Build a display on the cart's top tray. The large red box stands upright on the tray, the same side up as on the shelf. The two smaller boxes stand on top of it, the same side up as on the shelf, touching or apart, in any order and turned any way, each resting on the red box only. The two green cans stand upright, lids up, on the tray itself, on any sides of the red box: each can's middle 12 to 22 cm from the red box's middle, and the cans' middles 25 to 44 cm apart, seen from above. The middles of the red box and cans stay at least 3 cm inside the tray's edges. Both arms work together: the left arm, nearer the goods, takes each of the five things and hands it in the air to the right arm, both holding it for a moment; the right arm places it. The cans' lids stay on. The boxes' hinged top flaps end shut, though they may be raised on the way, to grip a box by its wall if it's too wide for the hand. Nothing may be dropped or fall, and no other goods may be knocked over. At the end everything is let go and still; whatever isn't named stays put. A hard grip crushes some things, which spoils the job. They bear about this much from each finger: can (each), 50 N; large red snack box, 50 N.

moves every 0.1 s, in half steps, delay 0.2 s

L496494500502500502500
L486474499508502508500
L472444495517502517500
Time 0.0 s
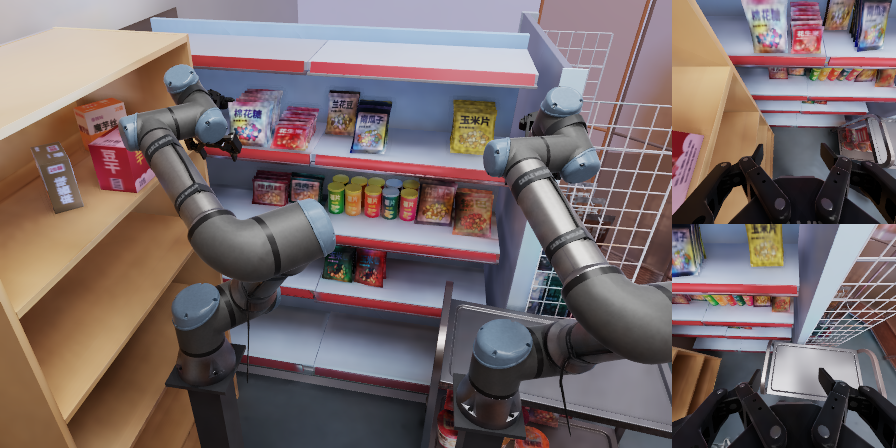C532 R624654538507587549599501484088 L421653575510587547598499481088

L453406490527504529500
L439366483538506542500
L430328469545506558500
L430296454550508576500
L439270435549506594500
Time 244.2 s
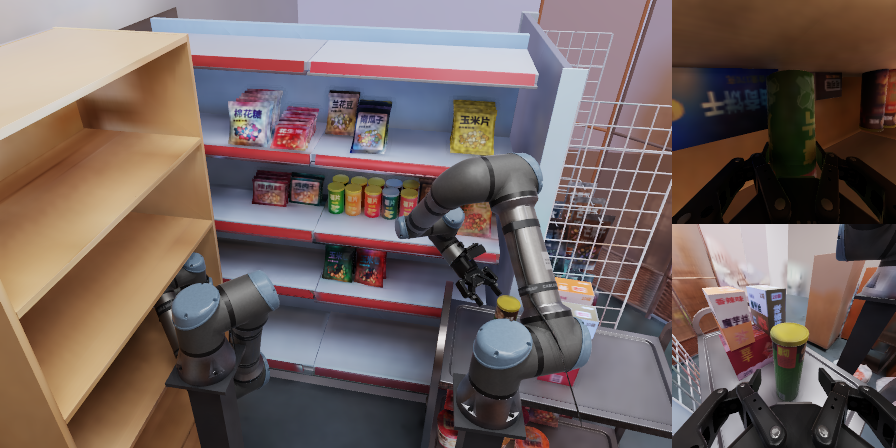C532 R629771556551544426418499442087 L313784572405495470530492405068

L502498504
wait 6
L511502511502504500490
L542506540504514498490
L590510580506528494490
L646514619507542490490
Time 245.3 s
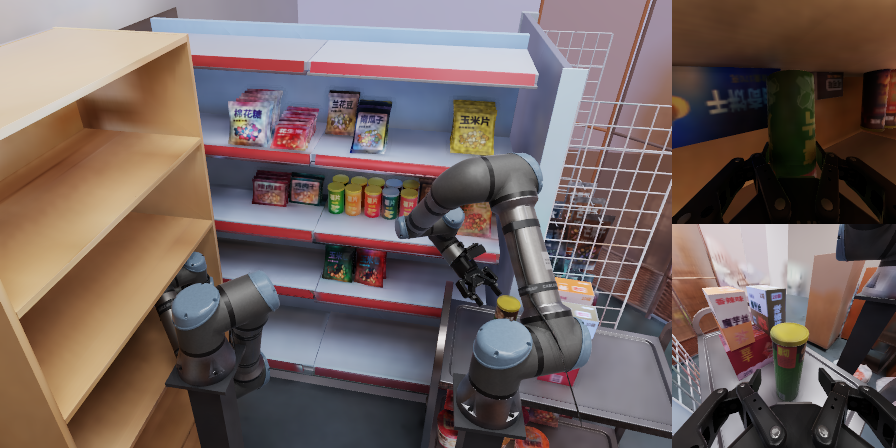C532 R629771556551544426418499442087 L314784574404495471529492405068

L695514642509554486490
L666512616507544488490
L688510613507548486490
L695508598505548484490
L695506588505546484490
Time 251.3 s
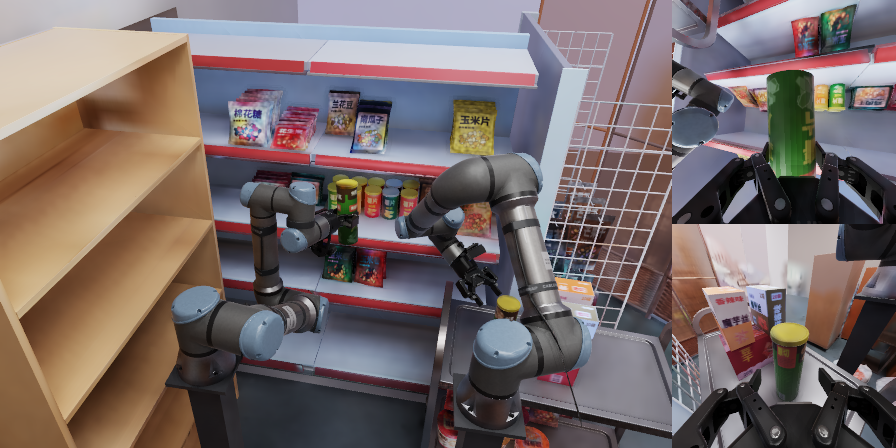C532 R629771556551544426418499442087 L519711602560518578420507559068

L614382340518558497490
L597394351516552497490
L570420382512540497490
L546446420508528500490
L526468451504516500490
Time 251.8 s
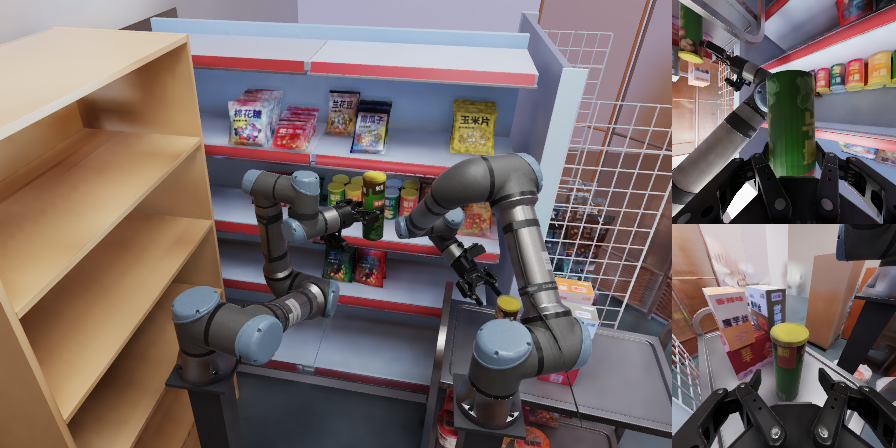C532 R629771556551544426418499442087 L536694580580511559440502580068

L513482473502510500490
L507492486
L504496494
L502496496
L502498498
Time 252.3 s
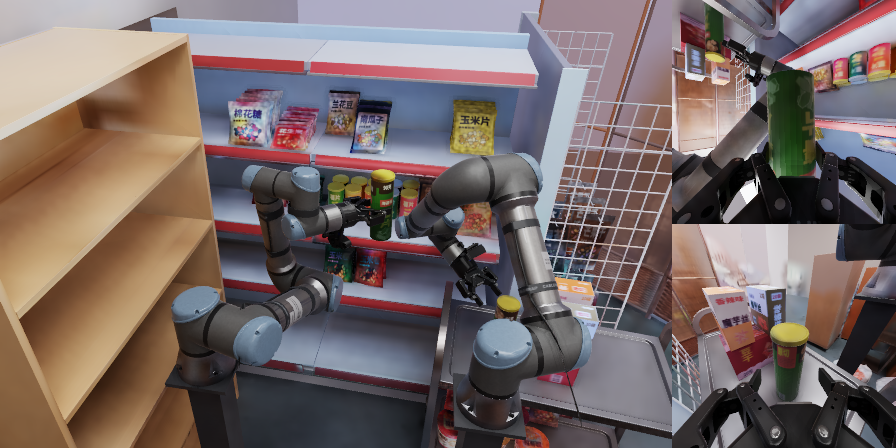C532 R629771556551544426418499442087 L539690574584510553446500584068

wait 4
R496500500502502502500
R484500499504506508500
R464498500511510519500
R440496503520516533500
R414492508529522549500
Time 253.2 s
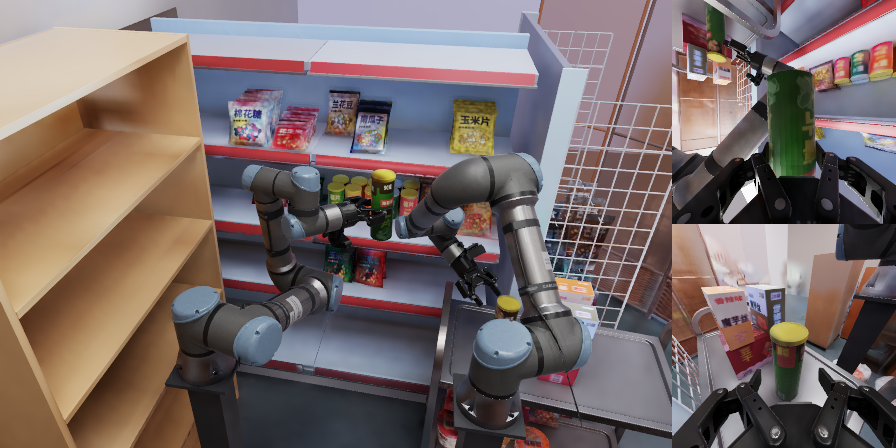C532 R628771556550545426418498443087 L539690574584510553447500585068

R389486520537526562500
R364474535546526578500
R340456552555524591500
R319430571563518603500
R306398588572512611500
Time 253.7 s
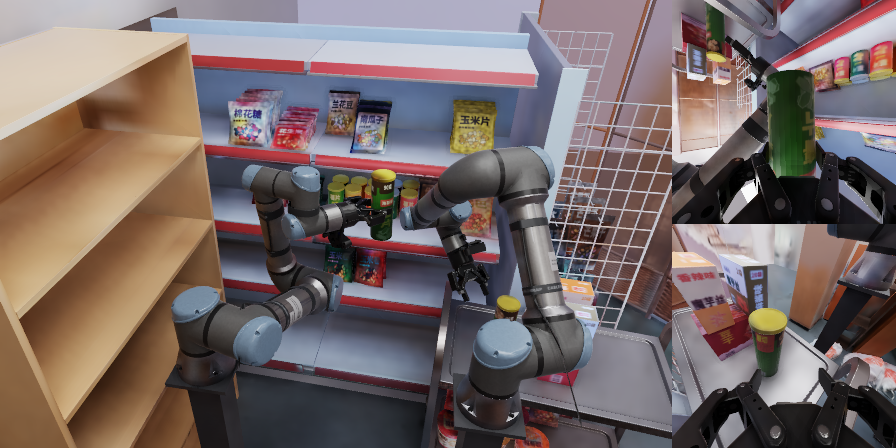C532 R613770558524569431414482452087 L539690574584510553447500585068

R299360598582504618500
R344378580567500591500
R346346580573492592500
R352314574579486592500
R347272566589478598500
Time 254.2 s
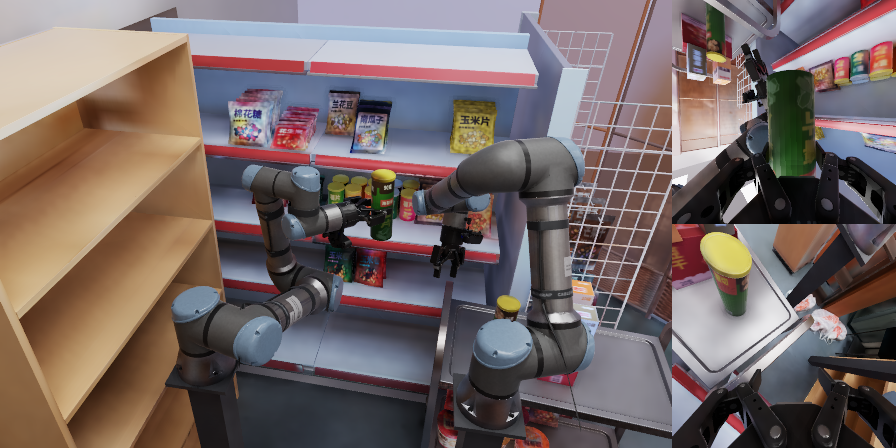C532 R586754570476589461429457444087 L539690574584510553447500585068

R380308548574480578500
R388282534580476578500
R397266513582472576500
R404244493590468576500
R427294488571474558500
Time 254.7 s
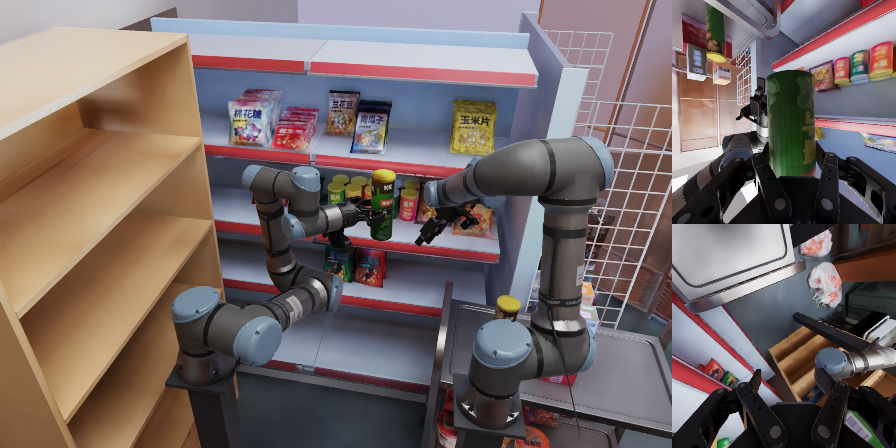C532 R566725579440580492456459421087 L539690574584510553447500585068

R436292469571474554500
R448304457567474549500
R455314448564474545500
R465334446558476539500
R476374453546482530500
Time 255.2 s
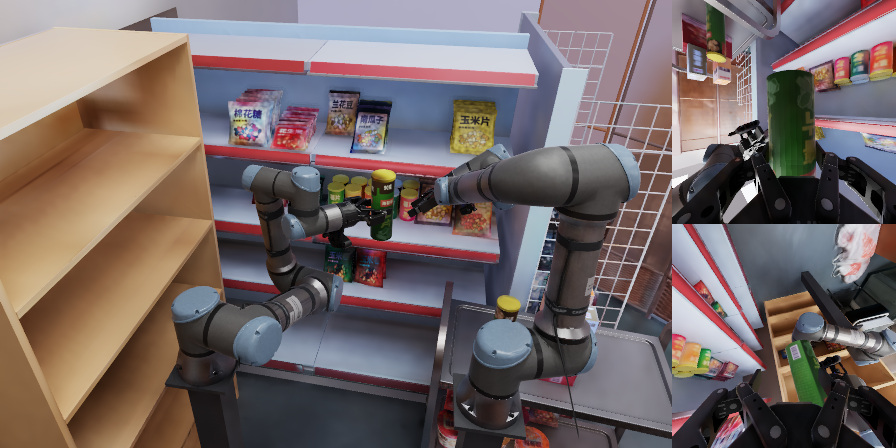C532 R555692576418557508478483404087 L539690574584510553447500585068

R486416467531488520500
R493452478519492511500
R497474488510496505500
R498488494504498504500
R500494496
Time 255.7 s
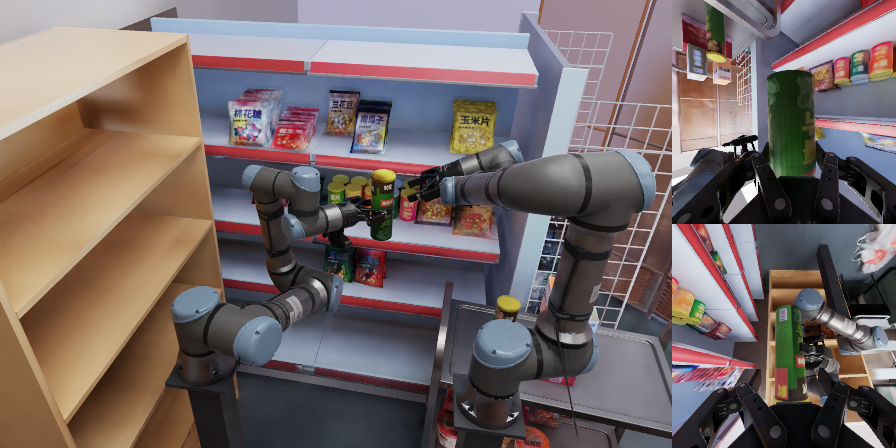C532 R552677570411545511487499401087 L539690574584510553447500585068

hold
hold
hold
hold
hold
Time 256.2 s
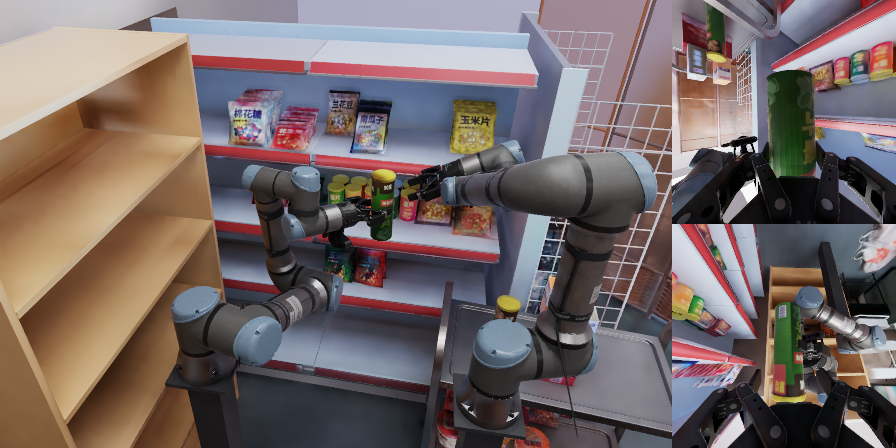C532 R552676570411544511487500401087 L539690574584510553447500585068

R488500503
R476498505
R464496506
R462498506
R460498506
R462498506
R462500506
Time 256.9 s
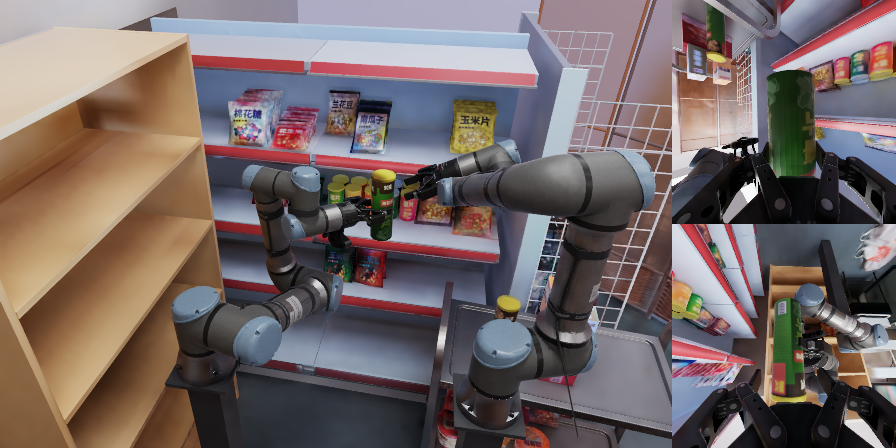C532 R548676570411544512487500401087 L539690574584510553447500585068

R464500506
R466502506
R468502506
R474502505
R476502505
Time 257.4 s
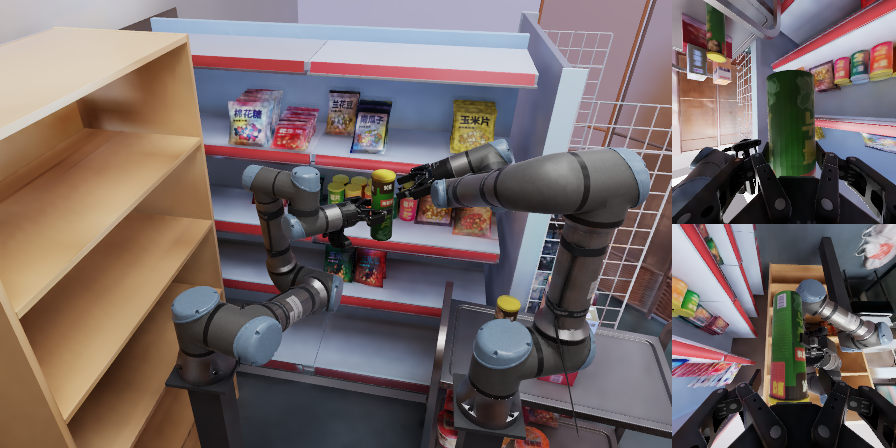C532 R543676571411544512487500401087 L539690574584510553447500585068

R478502505
R480500505
R480500505
R482500505
R484500505
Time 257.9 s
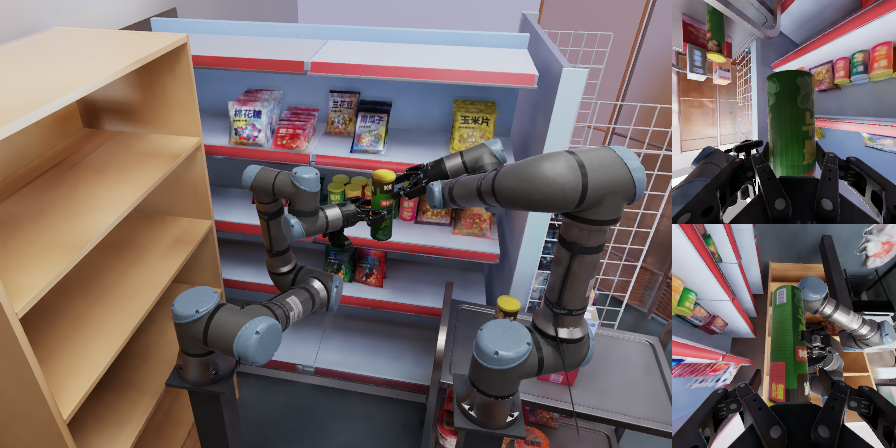C532 R540676571411544511487499401087 L539690574584510553447500585068

R486500505
R486502505
R488502503
R488502503
R488500503
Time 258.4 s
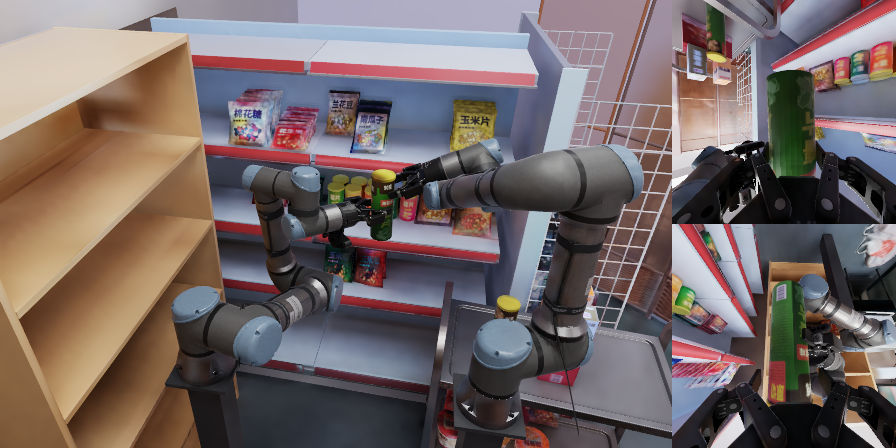C532 R538676572411544511487499401087 L539690574584510553447500585068

R490500503
R490502503
R490500503
R490502505
R490500505
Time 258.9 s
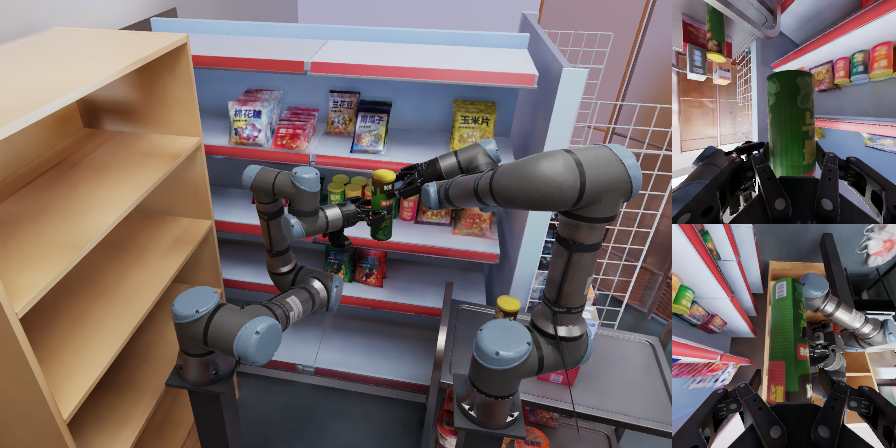C532 R536676572411544511487499401087 L539690574584510553447500585068

R490500505
R490500503
R490502503
R492502502
R494502502
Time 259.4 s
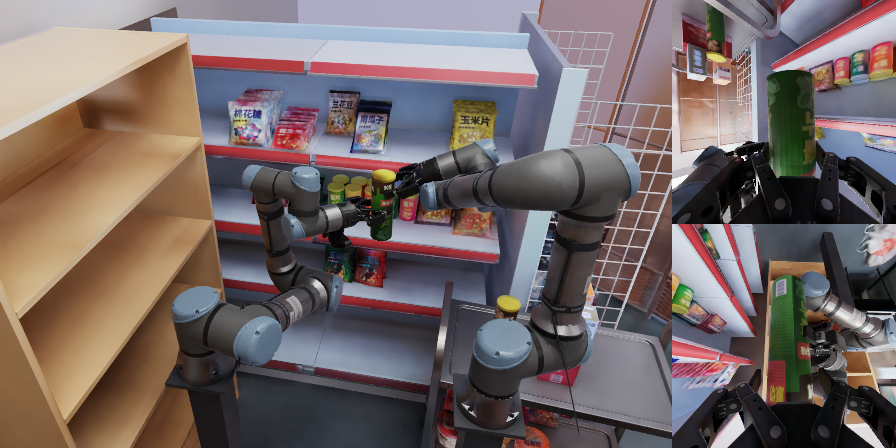C532 R535676572411544511487500401087 L539690574584510553447500585068

R496502502500500498460
R498502502500500498460
R498500502500500498460
hold
R500500500500500500460
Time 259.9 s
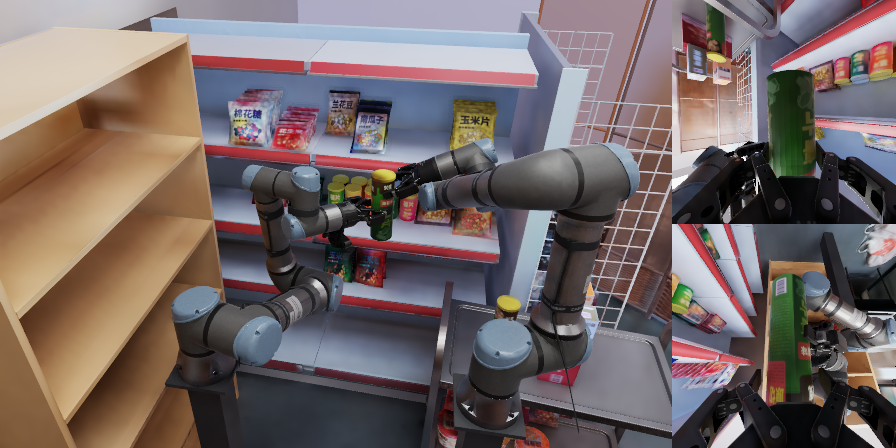C532 R534676572411544512487499401075 L539690574584510553447500585068

R500498500500500500460
R500498500500500500460
R500498500500500500460
hold
hold
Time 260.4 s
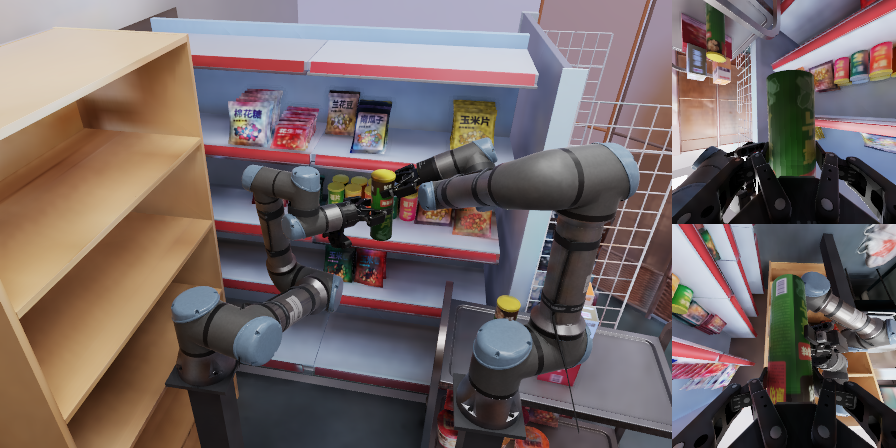C532 R534676572411544511487499401068 L539690574584510553446500584068

hold
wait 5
L500500500500500500520
L500500500500500500520
L500500500500500500520
L500500500500500500520
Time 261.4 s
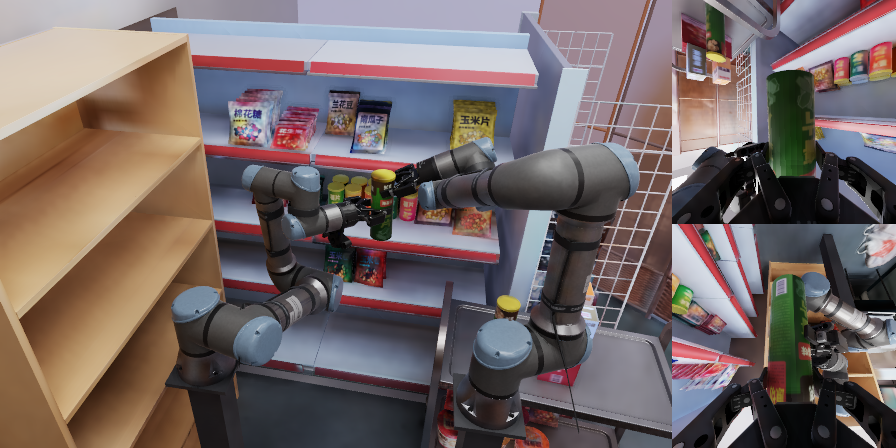C532 R534676572411545511487499401068 L539690574584510553446500584068

L500500500500500500515
hold
hold
hold
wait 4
L469474480
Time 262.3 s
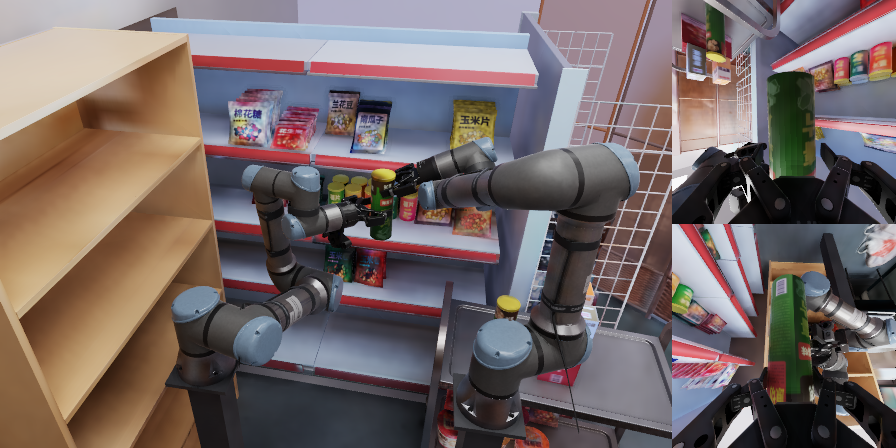C532 R534675572411544511487500401068 L539690574584510553446500584088

L440448461
L411424442
L392408431
L413426442
L438448459
L465472476
L481486487
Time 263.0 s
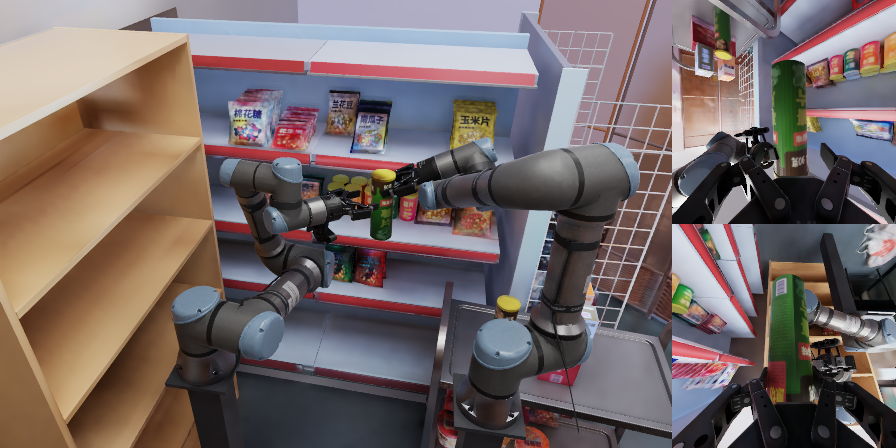C532 R534676572411544511487500401068 L526679566584510553446500584088

L492494494
L496498496
hold
hold
hold
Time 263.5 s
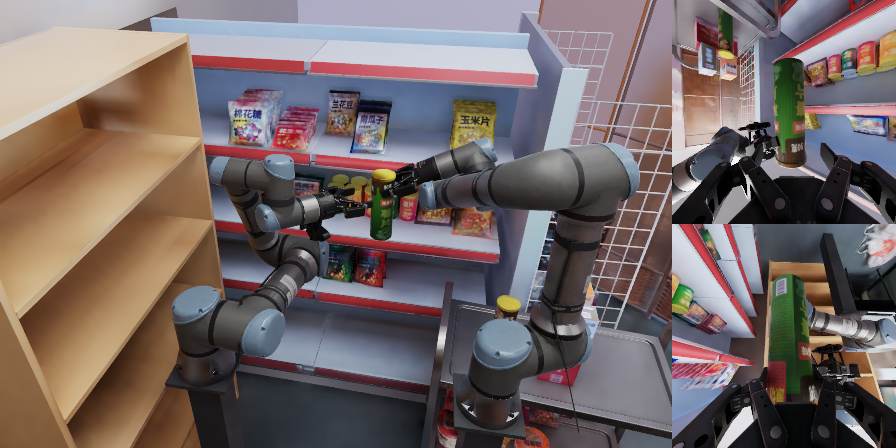C532 R534676572411544511487500401068 L524677564584510553446500584088

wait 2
R510502503
R535508514504508500490
R576516530508516500490
R626528546514526499490
R681538557518538499490
R735548558524548497490
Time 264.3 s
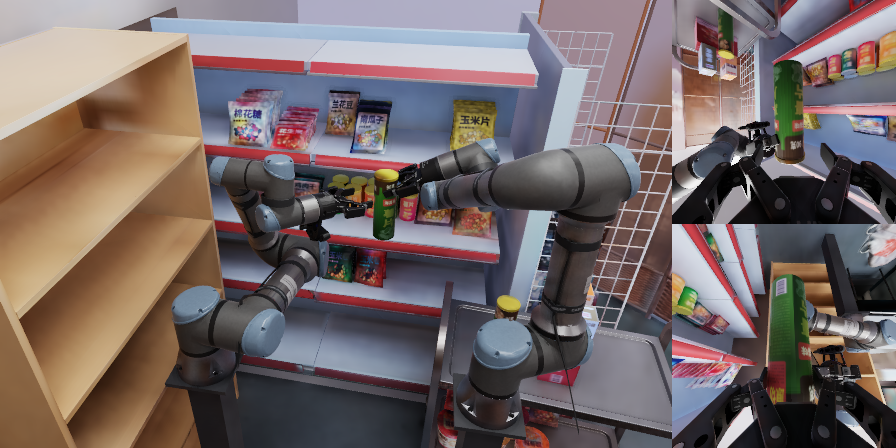C532 R540677574412544516483501401067 L524677564584510553446500584088

R696540544520540497490
R732544534522548495490
R765548519526554493490
R719540511520544493490
R760546491523554489490
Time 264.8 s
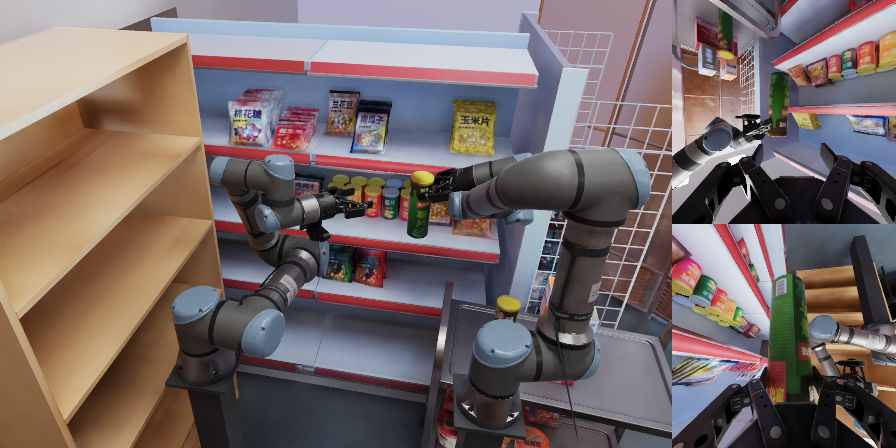C532 R571683582419542540462512408067 L524677564584510553446500584088

R791548465525560487490
R736540464521550487490
R767542436523558485490
R696532446517542487490
R728536416519552483490
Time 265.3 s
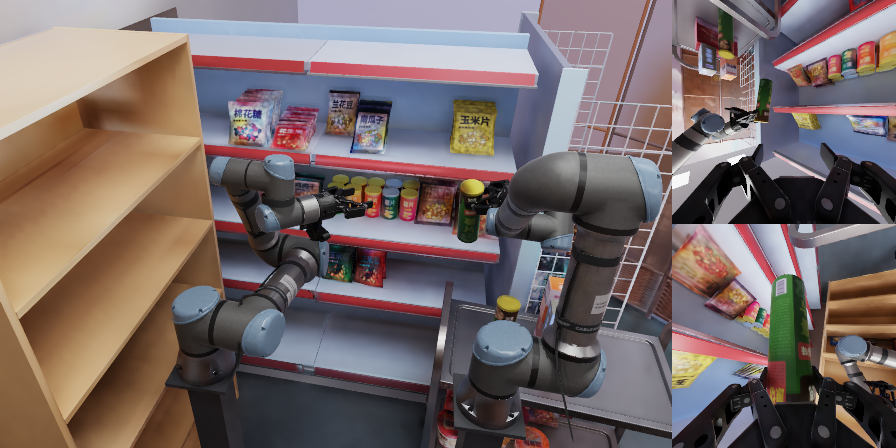C532 R610690579436540565439525425067 L524677564584510553446500584088

R750538383521560481490
R705530397517550483490
R720532367517556479490
R716530343517558477490
R670524369513548481490
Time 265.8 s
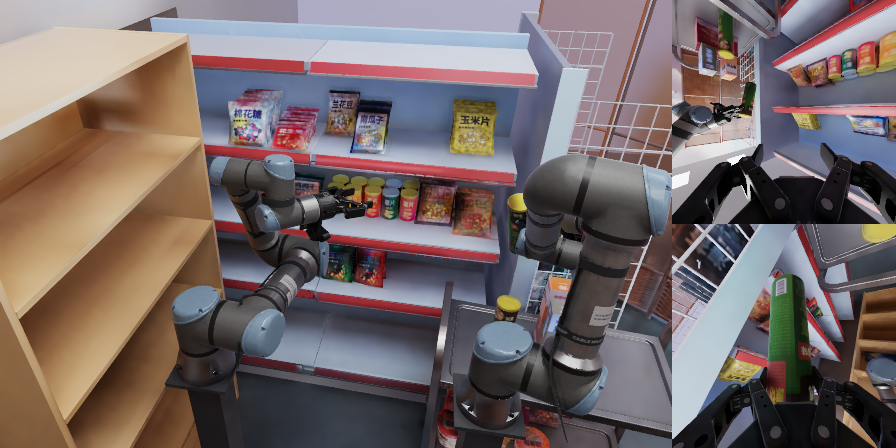C532 R644695566460537584424538447067 L524677564584510553446500584088

R669524349513550479490
R656522340511552479490
R648522330511552477490
R630518333509550478490
R605514352507542482490
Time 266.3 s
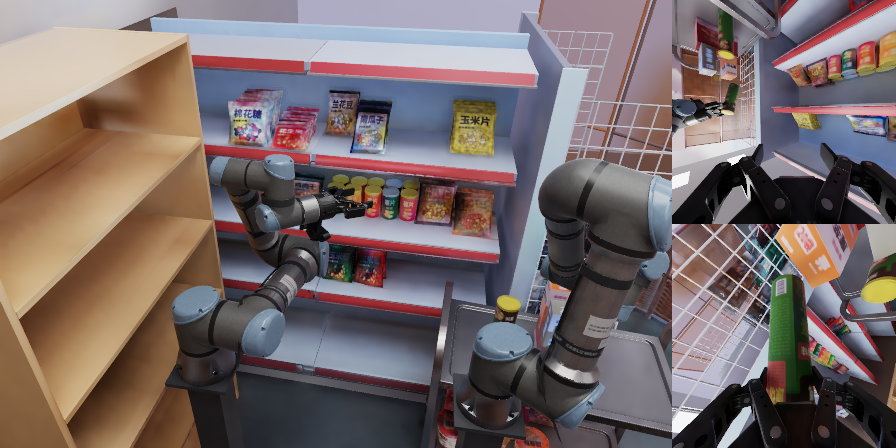C532 R670698544488534593418549471067 L524677564584510553446500584088

R574510386503532486490
R546506426501520490490
R526504457502512494490
R513502477500506496490
R505502490
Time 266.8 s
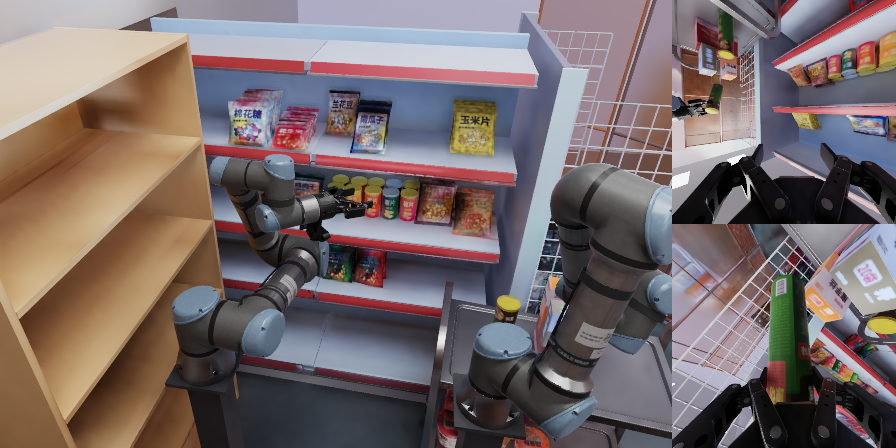C532 R683700526507532595418556487067 L524677564584510553446500584088

R502502494
hold
hold
hold
hold
